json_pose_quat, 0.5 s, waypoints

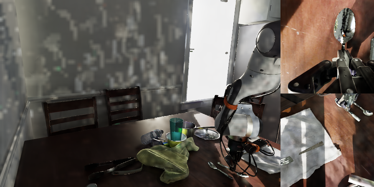R 373 309 17, 1 0 -100, -95 31 0, 8. Camera -574 190 586, 78 59 -22, 60 -80 2
{"arm": {"position": [0.373, 0.309, 0.017], "rotation": [0.003, -0.588, 0.809, -0.001], "gripper": 0.008}}

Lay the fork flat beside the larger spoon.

{"arm": {"position": [0.372, 0.308, 0.029], "rotation": [0.002, -0.586, 0.810, -0.001], "gripper": 0.026}}
